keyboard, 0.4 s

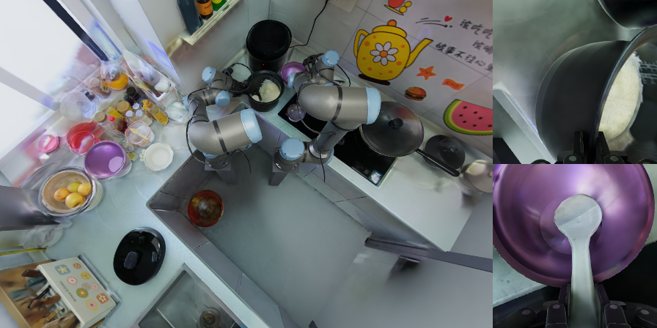R 333 1105 823, -15 94 29, 88 0 47, 26. L -28 1067 736, 61 77 22, 72 -64 26, 14. Camera 1207, -3 97 26, 100 3 0

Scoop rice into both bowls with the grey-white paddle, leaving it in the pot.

R> d12 r60 w3 k1 q4 j1 x26 L> x14
